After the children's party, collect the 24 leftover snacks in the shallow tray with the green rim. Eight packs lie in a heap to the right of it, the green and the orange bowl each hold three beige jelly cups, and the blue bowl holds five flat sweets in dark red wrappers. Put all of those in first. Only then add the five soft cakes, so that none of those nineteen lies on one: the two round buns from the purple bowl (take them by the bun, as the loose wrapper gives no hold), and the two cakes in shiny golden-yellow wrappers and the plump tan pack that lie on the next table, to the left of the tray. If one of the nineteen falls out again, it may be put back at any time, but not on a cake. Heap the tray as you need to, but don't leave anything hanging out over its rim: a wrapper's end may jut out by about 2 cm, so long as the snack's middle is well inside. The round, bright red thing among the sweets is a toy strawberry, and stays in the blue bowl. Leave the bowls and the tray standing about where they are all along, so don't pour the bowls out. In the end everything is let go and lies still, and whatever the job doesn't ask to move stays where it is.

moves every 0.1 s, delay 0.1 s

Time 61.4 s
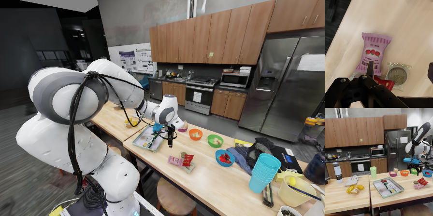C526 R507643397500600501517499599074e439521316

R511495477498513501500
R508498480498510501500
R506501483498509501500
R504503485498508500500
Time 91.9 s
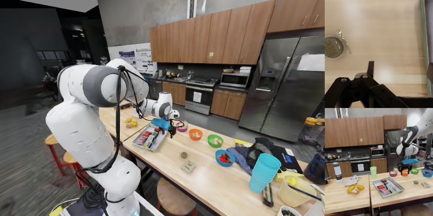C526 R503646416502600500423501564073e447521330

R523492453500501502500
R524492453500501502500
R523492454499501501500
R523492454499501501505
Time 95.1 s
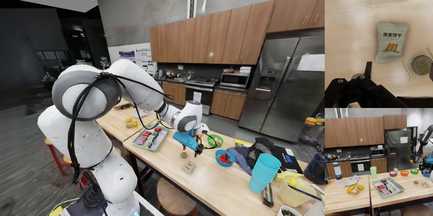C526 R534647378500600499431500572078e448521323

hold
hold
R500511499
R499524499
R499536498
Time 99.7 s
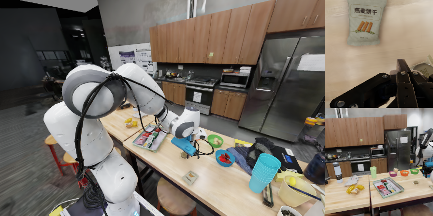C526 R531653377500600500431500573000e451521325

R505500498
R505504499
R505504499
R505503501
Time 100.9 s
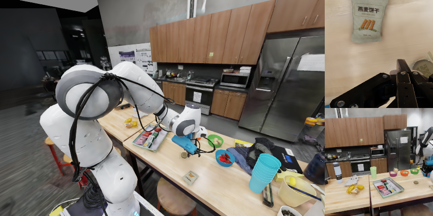C526 R532651377500600500432500573000e449521323

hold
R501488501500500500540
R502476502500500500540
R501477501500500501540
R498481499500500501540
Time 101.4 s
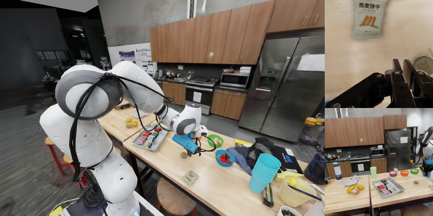C526 R534649378501600500432501573016e449521323

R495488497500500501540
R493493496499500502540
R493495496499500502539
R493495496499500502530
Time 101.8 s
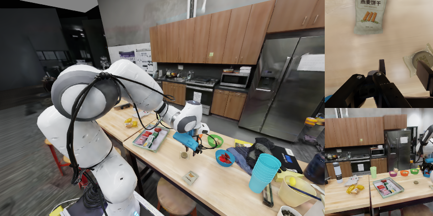C526 R534646378501600501432500573056e448521322

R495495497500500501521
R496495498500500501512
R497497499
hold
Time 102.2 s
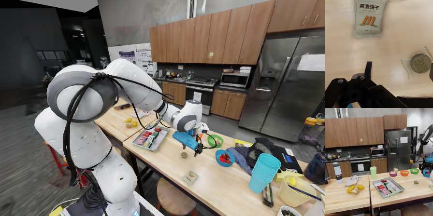C526 R533645378500600500432500573078e447521321

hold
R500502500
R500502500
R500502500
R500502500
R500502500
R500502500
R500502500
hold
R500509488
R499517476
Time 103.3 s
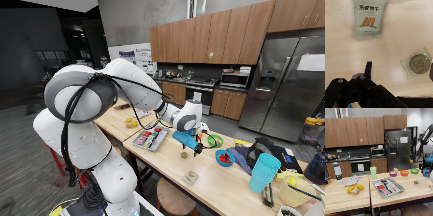C526 R532645377499600500432499573078e446521321

R500524466
R501527461
R501529462
R501530464
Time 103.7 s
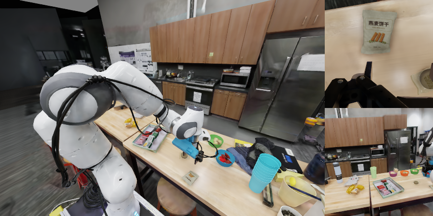C526 R531651368498600499433499574078e447521320

R502536475501499498500
R503541484
R504546492
R505549497
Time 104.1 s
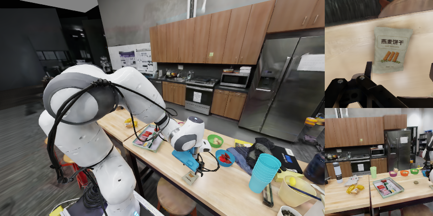C526 R530663359499600499433500574078e452521323

R505546500
R506541502
R506532502
R507524502
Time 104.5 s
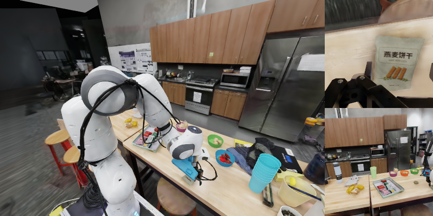C526 R530675359498600499433499574078e460523331

R508514502
R509507503
R509502504502499498500
R509500505502499497500
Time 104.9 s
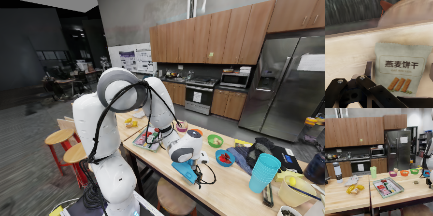C526 R530679358498600499433500574078e464524335

R509499505502499497500
R508500504
R506500503501500499460
R504501501500500499460
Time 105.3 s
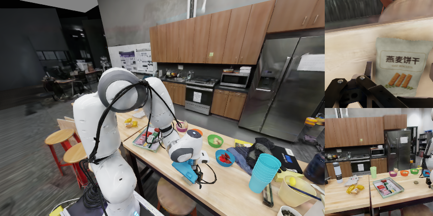C526 R531679359500600500432500573075e464524335

R503501500500500500460
R502500499500500500460
R500501499500500500460
R500501499500500500460
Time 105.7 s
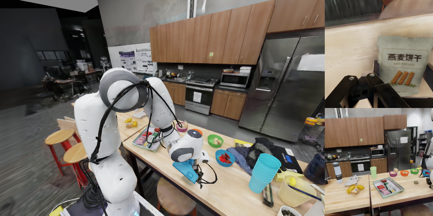C526 R532678360500600500432500573060e465524336

R499501499500500500460
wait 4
R499494499
R498487498
R497465498
R495443498
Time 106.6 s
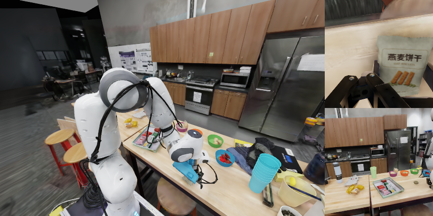C526 R532678359500600500431500573060e463524334

R494424500
R494412500
R494430497
R493453495
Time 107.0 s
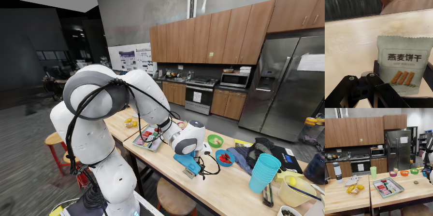C526 R533659361499600501431499572060e452521323

R493475493
R492489493497502500490
R494495494497502500490
R496497497
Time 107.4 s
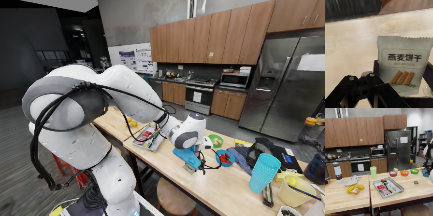C526 R531654359500600500432499573060e445521317

R499497498
R500498499
hold
hold
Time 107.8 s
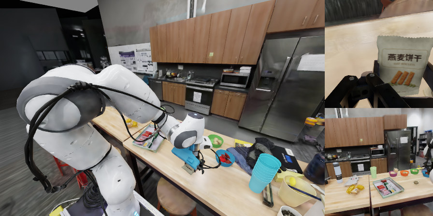C526 R531653359500600500432500574060e444521316

hold
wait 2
R493500514500499500490
R485500527500497500490
R480500537501497500490
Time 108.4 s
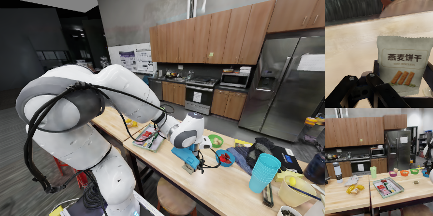C526 R530653361500600499432501573060e443521316

R475500544501496500490
R474500546502497501490
R474500546502497501490
R474501546502497501490
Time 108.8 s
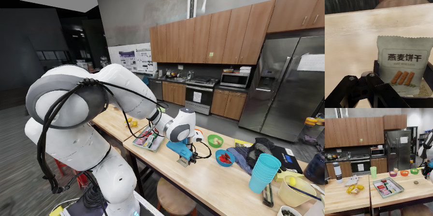C526 R523653373501600498428502570060e443521318

R474501547502497501490
R475501546502498501490
R475502547502498502490
R477502549502498502490
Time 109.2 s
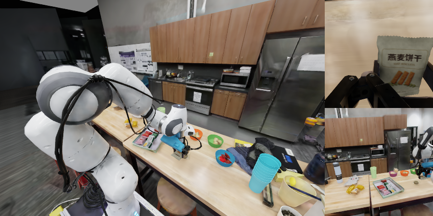C526 R516652383501600498426502567060e443521319

R479502549502497502490
R479503551501497502490
R479504552501497502490
R479505552501497502490
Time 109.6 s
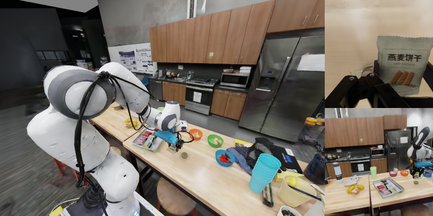C526 R508652396502600499423502564060e443520322

R479506553501497502490
R478506553501498502490
R479506553501498502490
R478506554501498502490
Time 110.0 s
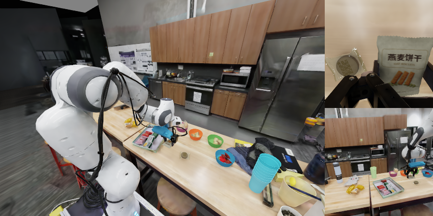C526 R502651407502600499421502561060e445520326

R477506554501497503490
R477507553501497503490
R476507554500497503490
R475507554500498503490
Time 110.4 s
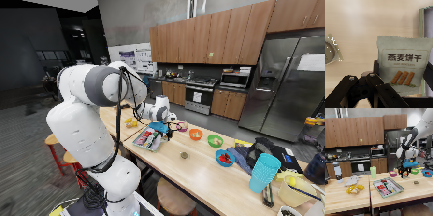C526 R496651419503600500419502558060e447521332

R475507553500498503490
R474508553499497503490
R474508553499497503490
R474508552499497503490
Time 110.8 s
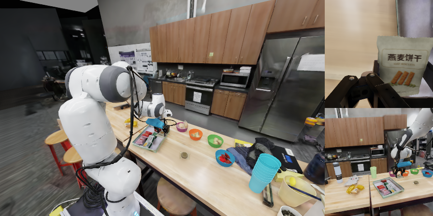C526 R488651434503600501416502555060e449522340

R474508552499497503490
R474508552499497503490
R475508551498497503490
R475509552498497502490
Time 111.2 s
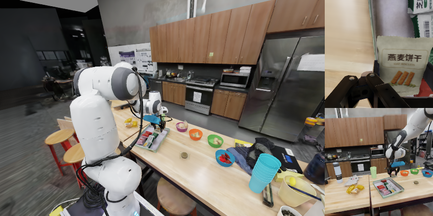C526 R481651446502600502415501552060e451524348

R475510552498497502490
R476510551498496501490
R475511552498496501490
R475511552498496501490
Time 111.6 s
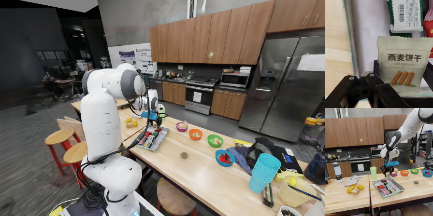C526 R475650457501600501413500549060e452527355

R475511551499497501490
R475517551499497501490
R475524550498496501490
R476528548498496501490
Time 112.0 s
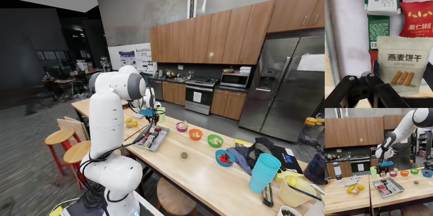C526 R468651471501600502411500546060e453532364

R481540539498497502490
R485550531498498501490
R490554523
R493552519
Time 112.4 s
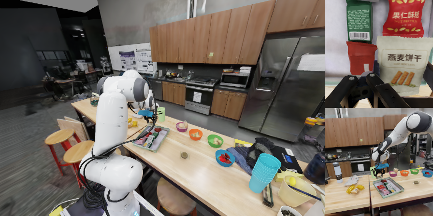C526 R464658478501600500410501543060e454537372

R494548516
R496539514
R496531513
R497522512501499500514
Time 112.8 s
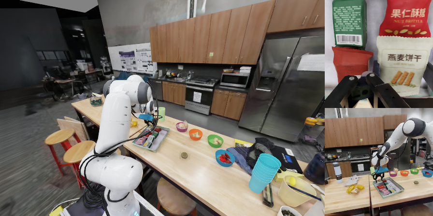C526 R463669479500600499410500543060e456542378

R497517511501499500512
R497513510501499500512
R497513509501499500507
R497513509
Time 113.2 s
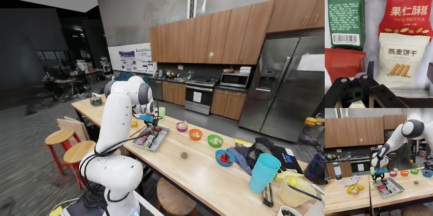C526 R463671480500600499410500543072e456544380

R497513508
R497512507
R498509505
R499505504
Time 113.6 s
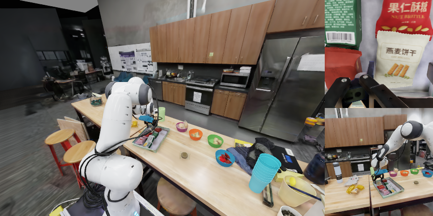C526 R462673482500600500410500543072e456545381

R500501502
R501498500
R500476499
R500455498
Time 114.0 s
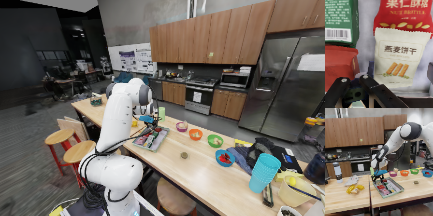C526 R462674483500600500410500543072e456545381

R504439490500506500500
R508429479499513501500
R516440466498518501500
R522456455497520501500
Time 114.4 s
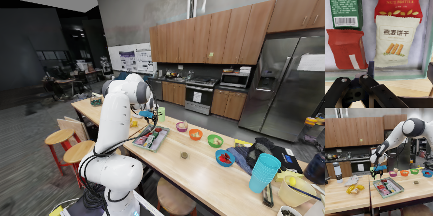C526 R465660485501600503412500548072e455541377

R523473449497520501500
R524485445497520502500
R524490444498520502500
R523492446498520502500
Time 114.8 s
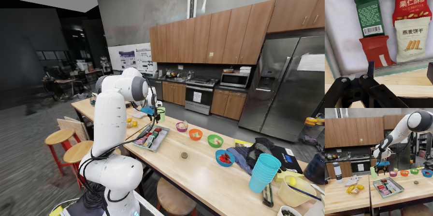C526 R474651474501600501424500565072e454534367

R524491447499520501500
R524491447500520501500
R522491450500520501500
R522492449501520501500
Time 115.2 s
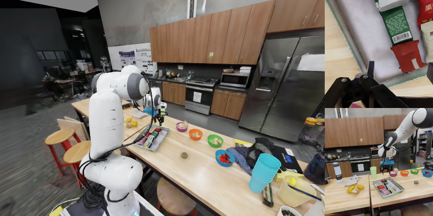C526 R483649462501600499437501578072e454530360

R523492450501521501500
R522492451501520501500
R522492451501520501500
R522492451501520501500
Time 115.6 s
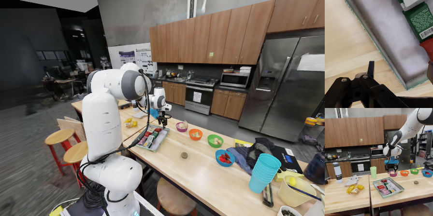C526 R493648451501600499453501588072e454526353

R521493453501520501500
R521493452501520501500
R521493452501520501500
R520493454501520501500
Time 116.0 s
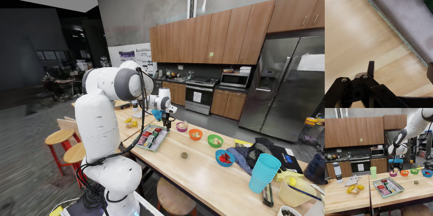C526 R501646441501600499467501595072e454524347

R520493454502520501500
R521493454502520501500
R520493455501520500500
R520493455501520500500
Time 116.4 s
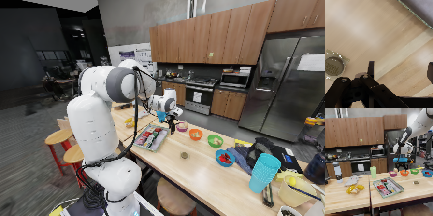C526 R510644430500600499485501599072e454523341

R520494454501520500500
R519494455501519500500
R521495454500520500500
R520496455500519500500
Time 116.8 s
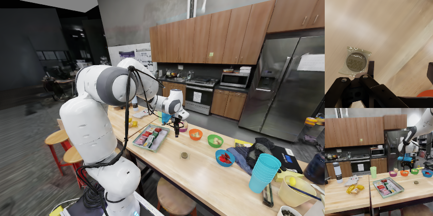C526 R518643420500600500504500600072e453522336

R518497458500518500500
R511498466500514500500
R507502471499511500500
R504506475499510500500
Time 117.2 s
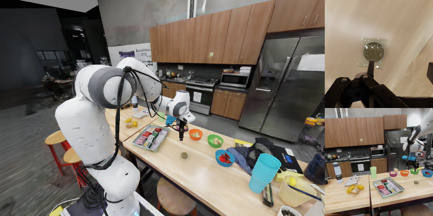C526 R526642410500600501520499598072e453521333

R503508477499509500500
R503509479500507499500
R502508482500506499500
R501508483500506499500
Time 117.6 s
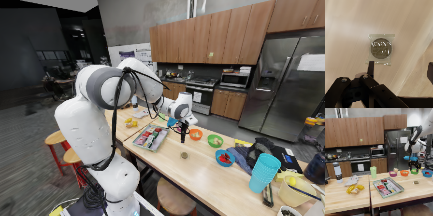C526 R529644405500600501527499596072e453521332

R501507485499505499500
R501507485499505500500
R502507485499505500500
R501507487499505499500
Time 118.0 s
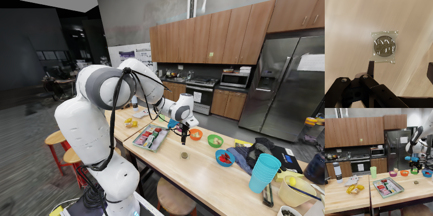C526 R530645404500600501530499595072e454521332

R500506489499504499500
R498506491
R497505492
R497504492
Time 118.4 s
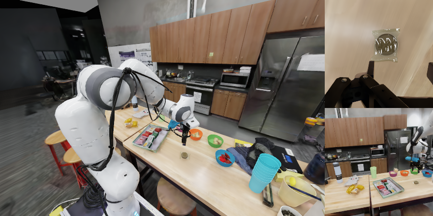C526 R531646403500600501532499595072e454521332

R497504492
R497503493
R497501495
R498499498
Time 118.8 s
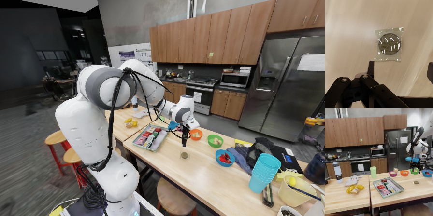C526 R530647401500600500534500594072e454521332

R498498499
R498497500
R499497500
R499498499
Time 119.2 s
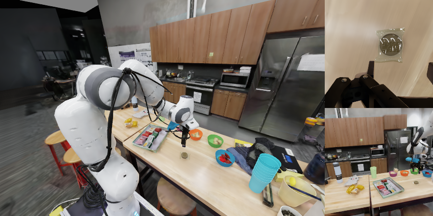C526 R530647401501600500534500594072e453521332

hold
hold
hold
hold
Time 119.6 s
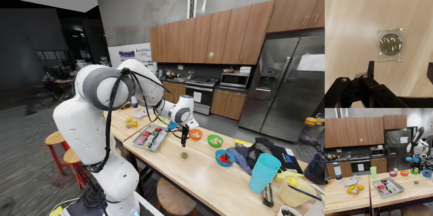C526 R530647400501600500534500594072e453521332

hold
R501513500
R502525499
R503537499
R505545499
R505548500500499501500
R505548502
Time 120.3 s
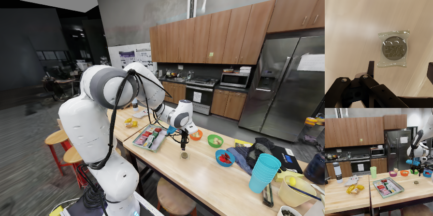C526 R529657399502600500534500594072e457522336

R504548503
R504547503
R504544504
R504540504
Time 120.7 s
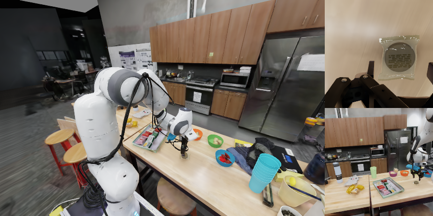C526 R530669399501600500534500594072e462525343

R503533505
R504527505
R504518505
R505511505
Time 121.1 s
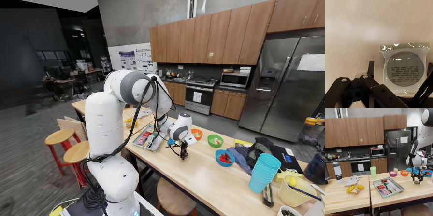C526 R529677399501600499534500594072e466528349

R506506505
R506504505
R506504505
R505504504
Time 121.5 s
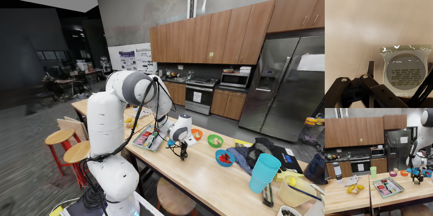C526 R529677399501600500534500594072e467528350

R504504503500499501460
R502504501500499501460
R501502500500500500460
R500500500500500500460
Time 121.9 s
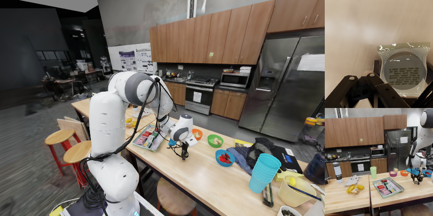C526 R531679400500600500533500594055e468529351

R499499499500500500460
R499499499500500500460
R499499499500500500460
hold
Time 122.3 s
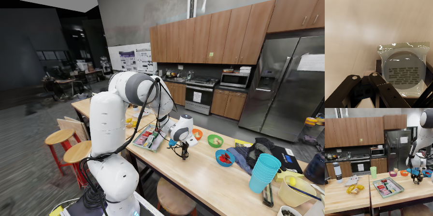C526 R531679400500600500533500594055e468529350

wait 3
R498492499
R498486498
R497464497
R495443496
R495426494
R496416493
